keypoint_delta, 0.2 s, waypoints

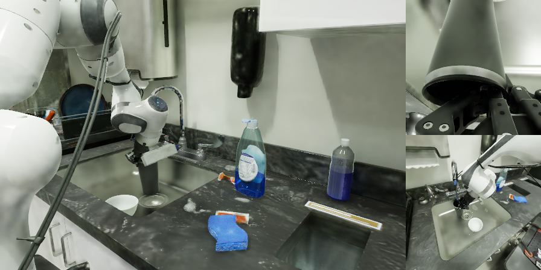R -262 414 1063, -35 79 51, -74 10 -66, 11. Camera 407, 0 27 96, 100 0 0

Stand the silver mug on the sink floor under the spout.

R502501505493499494508497508
